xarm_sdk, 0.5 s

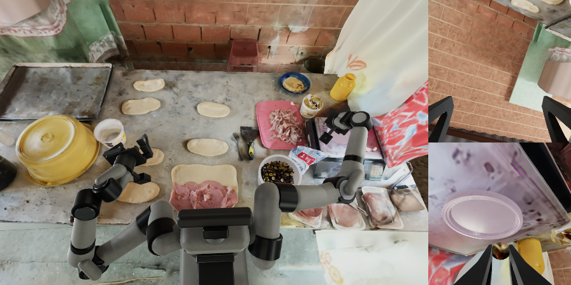R 464 -601 188, 29 -35 -89, 75 66 -2, 16. L 275 255 445, 94 -1 -34, -11 94 -33, 89. Camera -133 16 1102, 51 -3 -86, -5 -100 1
right.set_servo_cartesian([464.5, -600.8, 187.7, -178.9, 26.9, 131.6])
right.set_gripper_position(151)
left.set_servo_cartesian([275.0, 254.8, 444.6, -136.3, 61.8, -133.3])
left.set_gripper_position(838)

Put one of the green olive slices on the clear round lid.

right.set_servo_cartesian([465.9, -631.4, 156.5, -179.9, 30.2, 131.0])
right.set_gripper_position(134)
